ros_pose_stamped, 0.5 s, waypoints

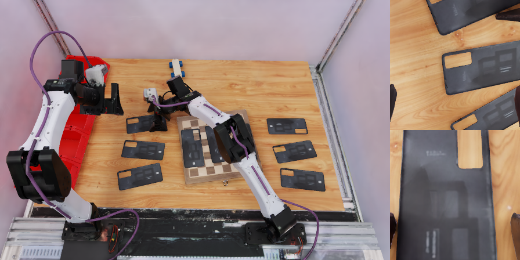R 433 155 20, -15 89 -43, 99 16 -1, 92. L 369 272 178, 46 -32 -83, -16 -95 27, 91. Camera -157 -26 992, 49 0 -87, 2 -100 1
right_pose: {position: {x: 0.4334, y: 0.1549, z: 0.0196}, orientation: {x: -0.547, y: -0.643, z: -0.344, w: 0.410}}
right_gripper: {position: 0.0920}
left_pose: {position: {x: 0.3686, y: 0.2723, z: 0.1781}, orientation: {x: 0.956, y: -0.042, z: 0.247, w: 0.154}}
left_gripper: {position: 0.0913}

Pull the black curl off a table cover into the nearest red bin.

right_pose: {position: {x: 0.4301, y: 0.1614, z: 0.0260}, orientation: {x: -0.532, y: -0.648, z: -0.349, w: 0.418}}
